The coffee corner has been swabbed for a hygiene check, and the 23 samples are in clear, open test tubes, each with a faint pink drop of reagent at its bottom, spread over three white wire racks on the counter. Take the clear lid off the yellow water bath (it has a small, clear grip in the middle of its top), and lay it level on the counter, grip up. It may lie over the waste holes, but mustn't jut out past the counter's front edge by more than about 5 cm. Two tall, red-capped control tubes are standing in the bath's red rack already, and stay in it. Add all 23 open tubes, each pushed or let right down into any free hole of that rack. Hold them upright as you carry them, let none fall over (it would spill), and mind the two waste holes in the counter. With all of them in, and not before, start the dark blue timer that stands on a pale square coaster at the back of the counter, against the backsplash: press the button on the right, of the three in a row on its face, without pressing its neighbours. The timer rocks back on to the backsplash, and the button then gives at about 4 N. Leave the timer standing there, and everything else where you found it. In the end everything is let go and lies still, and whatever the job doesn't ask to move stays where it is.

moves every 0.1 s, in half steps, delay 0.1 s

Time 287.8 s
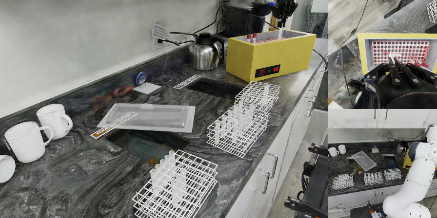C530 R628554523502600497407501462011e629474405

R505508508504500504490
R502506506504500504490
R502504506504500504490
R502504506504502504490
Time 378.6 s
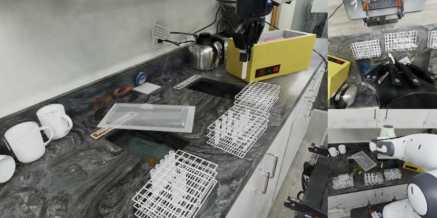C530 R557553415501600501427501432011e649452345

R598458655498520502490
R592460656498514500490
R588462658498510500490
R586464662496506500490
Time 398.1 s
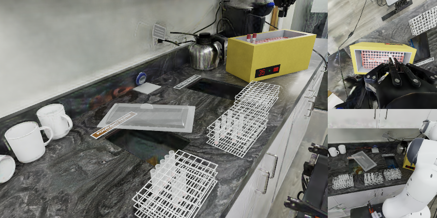C530 R618540503501600502409502459011e633459382

R520540587494508502490
R504550552494504502490
R492544525
R487530513
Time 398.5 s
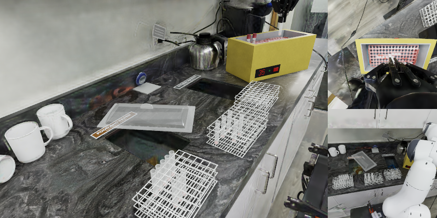C530 R624549516503600500407503463011e629467396

R487516509500500506490
R486506505503500508490
R486500503503500508490
R486500499501500508490
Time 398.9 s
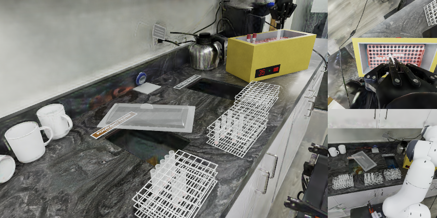C530 R624555517504600499407504462011e627469398

R488498497501500508490
R486496497501500508490
R488494497501500508490
R488494495501502508490
R488494495501502508490
R488494495501502508490
R488494495501502508490
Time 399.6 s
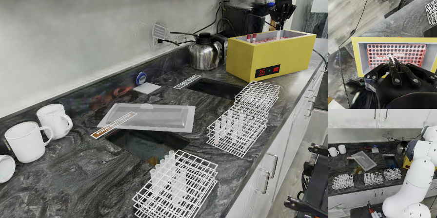C530 R624556518504600500408504462011e627469399

R489494493501500508490
R491494493
R493494492
R495494492
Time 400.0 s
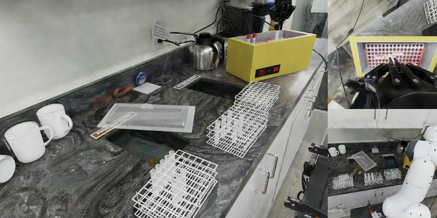C530 R623556518501600500407501463011e627469399

R498494494
R498492496
R498490498
R500492500
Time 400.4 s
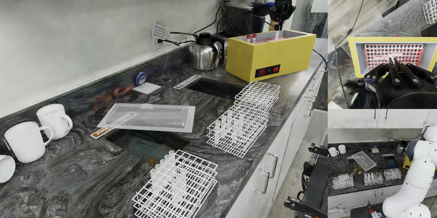C530 R623556517500600500407500462011e627469398

R502496500
hold
hold
hold
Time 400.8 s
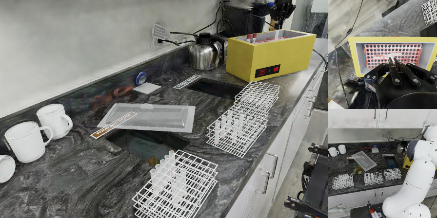C530 R622555517500600500407500462011e628468398

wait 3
R500502502
R502504502
R502508502
R502510502
R502512502
R502514504
R502516504
R502518504
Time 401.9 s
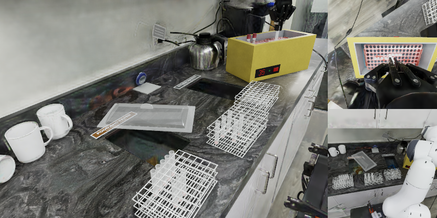C530 R622556516500600500407500462011e628468398

R502520504
R502524506
R502520506
R500520506
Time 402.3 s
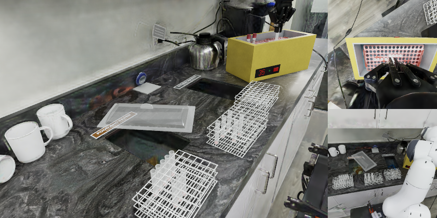C530 R623558516500600500407500462011e628468398

R500522506
R500520506
R502524504
R500526504
